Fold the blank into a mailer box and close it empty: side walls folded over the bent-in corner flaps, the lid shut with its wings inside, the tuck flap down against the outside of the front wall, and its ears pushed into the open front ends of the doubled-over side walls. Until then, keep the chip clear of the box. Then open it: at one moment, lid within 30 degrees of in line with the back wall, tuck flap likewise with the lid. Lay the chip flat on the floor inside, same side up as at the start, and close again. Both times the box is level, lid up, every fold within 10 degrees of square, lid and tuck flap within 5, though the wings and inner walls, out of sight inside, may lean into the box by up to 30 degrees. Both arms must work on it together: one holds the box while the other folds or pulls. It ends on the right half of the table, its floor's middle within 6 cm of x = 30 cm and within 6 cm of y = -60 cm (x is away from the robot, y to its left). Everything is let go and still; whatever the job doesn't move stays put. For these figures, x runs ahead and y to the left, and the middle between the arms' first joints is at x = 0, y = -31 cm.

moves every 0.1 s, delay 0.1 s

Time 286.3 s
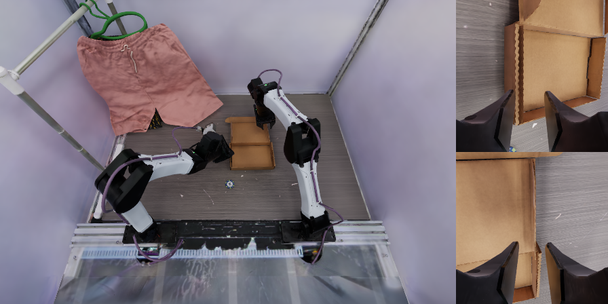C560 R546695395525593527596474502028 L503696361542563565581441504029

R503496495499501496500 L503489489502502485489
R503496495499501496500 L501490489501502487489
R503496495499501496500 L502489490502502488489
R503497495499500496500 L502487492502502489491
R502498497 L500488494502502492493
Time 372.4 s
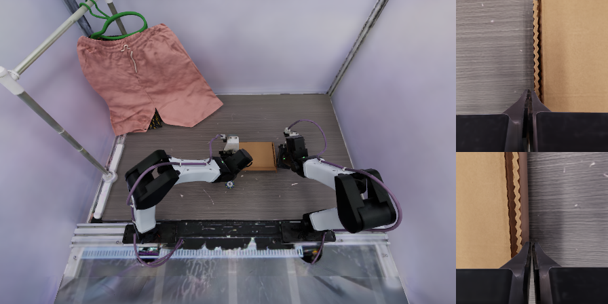C560 R556709356487578561598519497000 L502705356499563578600502499000

L487499493499499502500
L485492487
L483485482498499503500
L484476478499498502500
L487470477
L490476471500497501500
L491483467500496501500
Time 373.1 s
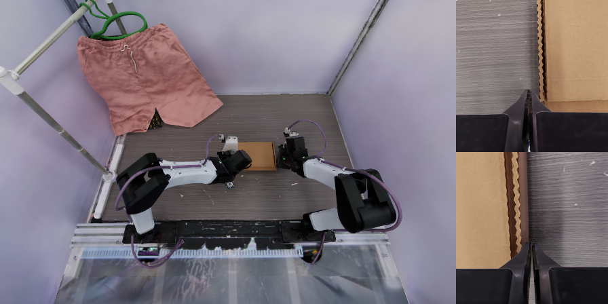C560 R556709356487578561598519497000 L500699350500564577600502498000

L495487465501496501500
L497488467502496500500
L496488476503496500500
L496493487505496499540
L497496496506496498540
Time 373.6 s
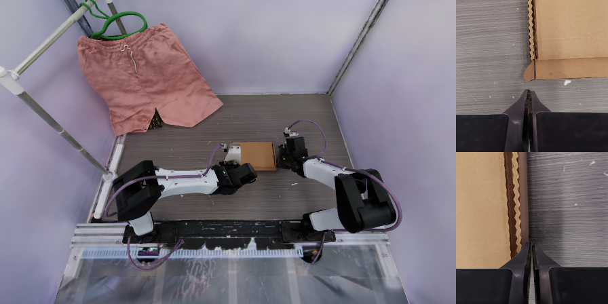C560 R556709356487578561598519497000 L503698338501565576600502497010

L498499500506496498530
L497503500506497499500
L495507498505497501500
L493511497504498502500
L492514496503498503500
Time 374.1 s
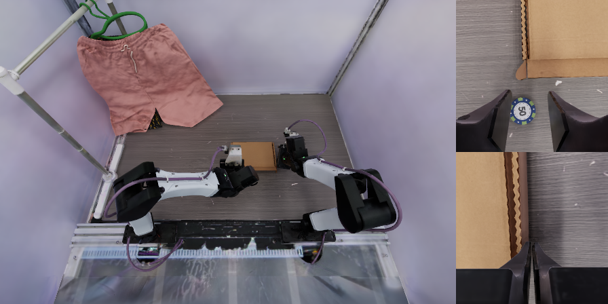C560 R556709356487578561598519497000 L505697338503562578600498498040

L491515496503498504500
L490513497502498504500
L489511497502498505500
L488508497502498504500
L488507497502498504500
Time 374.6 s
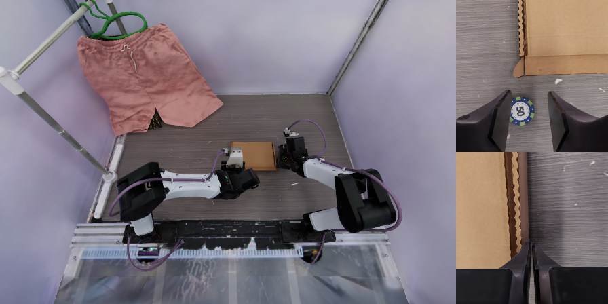C560 R556709356487578561598519497000 L506699338502562579600499498040

L488507497502498504500
L488507497502498504500
L488506498502498504500
L490505498501498503500
L494503499
L496501500
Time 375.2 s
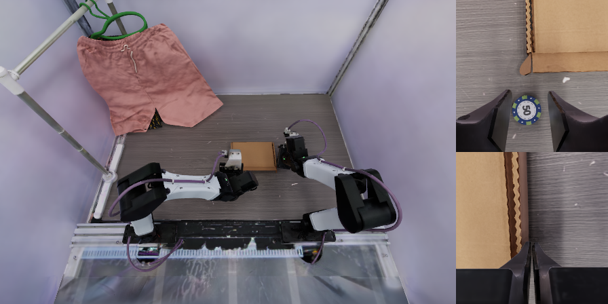C560 R556709356487578561598519497000 L504701337500561580600501499040

L497501500
L497502499
L498501499
L498501499
hold
hold
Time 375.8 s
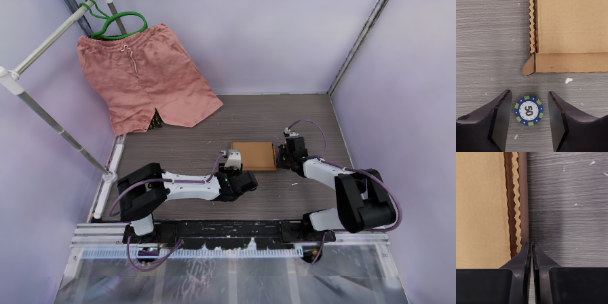C560 R556709356487578561598519497000 L503701337499561580600502500040

hold
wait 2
L502502504
L504503507501500499500
L504506510
L505506513
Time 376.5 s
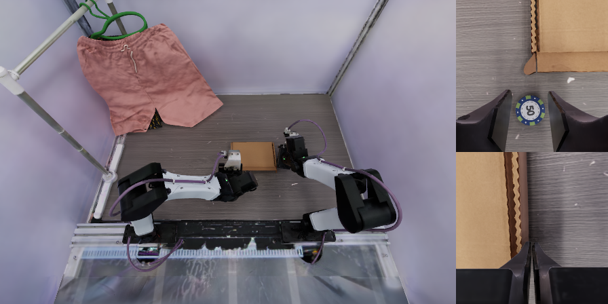C560 R556709356487578561598519497000 L503702337499561579600503500040

L505506514
L504505515502500498500
L503504513
L503504512
L502504512501500499500
